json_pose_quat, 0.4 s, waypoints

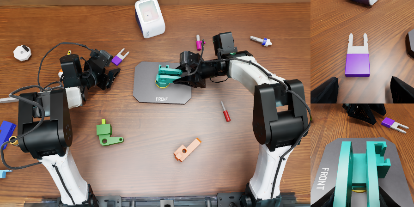R 417 -40 69, 5 87 -50, 100 -6 -1, 37. L 482 194 22, 65 -55 -52, -64 -77 1, 57. Camera 49 44 896, 31 -1 -95, -2 -100 0
{"right": {"position": [0.417, -0.040, 0.069], "rotation": [0.348, -0.630, -0.592, -0.363], "gripper": 0.037}, "left": {"position": [0.482, 0.194, 0.022], "rotation": [0.172, 0.820, -0.293, 0.461], "gripper": 0.057}}

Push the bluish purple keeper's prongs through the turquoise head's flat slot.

{"right": {"position": [0.413, -0.050, 0.041], "rotation": [0.324, -0.660, -0.595, -0.325], "gripper": 0.000}, "left": {"position": [0.505, 0.185, 0.016], "rotation": [0.170, 0.818, -0.292, 0.466], "gripper": 0.056}}
